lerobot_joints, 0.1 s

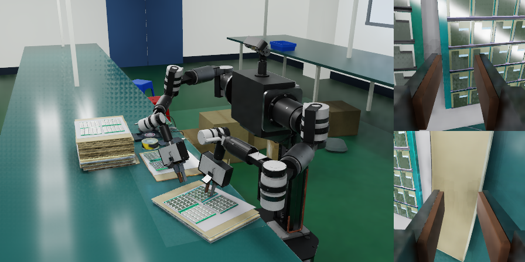R joints -2 114 -16 -36 127 66 24, 449 132 58, -21 42 -88, 40 -78 -47, 22. L joints 2 53 -2 -115 95 -76 75, 378 277 55, 11 -23 -97, 43 -86 26, 22. Camera 938 1681 882, -32 -88 -34, -94 34 0
{"right_j1.pos": -1.9, "right_j2.pos": 113.6, "right_j3.pos": -15.9, "right_j4.pos": -35.7, "right_j5.pos": 127.3, "right_j6.pos": 66.3, "right_j7.pos": 24.0, "right_grip.pos": 30, "left_j1.pos": 2.2, "left_j2.pos": 53.4, "left_j3.pos": -1.6, "left_j4.pos": -114.9, "left_j5.pos": 95.4, "left_j6.pos": -76.3, "left_j7.pos": 75.0, "left_grip.pos": 30}

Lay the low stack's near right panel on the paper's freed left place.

{"right_j1.pos": -2.2, "right_j2.pos": 113.7, "right_j3.pos": -16.1, "right_j4.pos": -35.6, "right_j5.pos": 127.2, "right_j6.pos": 66.1, "right_j7.pos": 23.9, "right_grip.pos": 31, "left_j1.pos": 2.5, "left_j2.pos": 53.4, "left_j3.pos": -1.4, "left_j4.pos": -114.9, "left_j5.pos": 95.8, "left_j6.pos": -76.1, "left_j7.pos": 75.1, "left_grip.pos": 30}
